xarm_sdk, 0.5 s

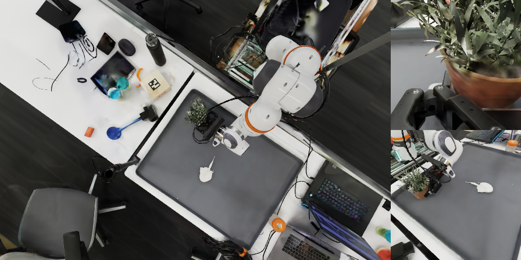R 404 -220 23, -8 -93 -37, -100 8 0, 76. Camera 538 -149 1169, -5 -3 -100, -57 82 0
arm.set_servo_cartesian([404.3, -220.0, 22.5, -179.7, -68.3, -95.0])
arm.set_gripper_position(735)

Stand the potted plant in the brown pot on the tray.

arm.set_servo_cartesian([404.1, -220.9, 22.6, -179.6, -68.2, -95.1])
arm.set_gripper_position(850)
